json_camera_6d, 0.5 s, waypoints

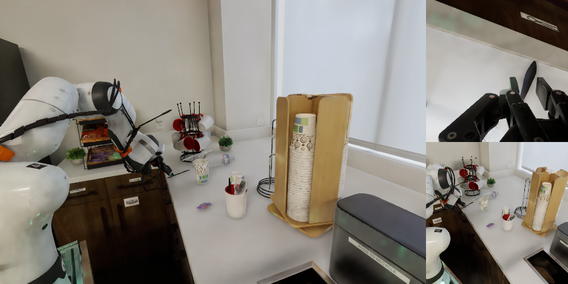R -253 189 1227, 47 67 57, -67 -15 73, 28. Camera 521, -6 -96 -27
{"arm": {"position": [-0.253, 0.189, 1.227], "rotation": [-0.578, 0.722, -0.379, -0.667, -0.151, 0.729], "gripper": 0.028}}

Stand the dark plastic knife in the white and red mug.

{"arm": {"position": [-0.249, 0.196, 1.241], "rotation": [-0.586, 0.728, -0.357, -0.660, -0.173, 0.731], "gripper": 0.029}}
